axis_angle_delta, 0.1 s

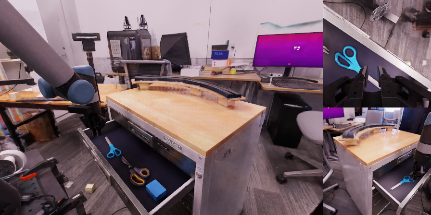R 350 218 -96, -1 0 -100, -58 81 0, 18. Camera 188 -482 294, 58 72 -39, 77 -64 -3

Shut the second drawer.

position: -4.1 -0.1 0.0; rotation: 0.00 -0.02 -1.00 22.3; gripper: 0.0
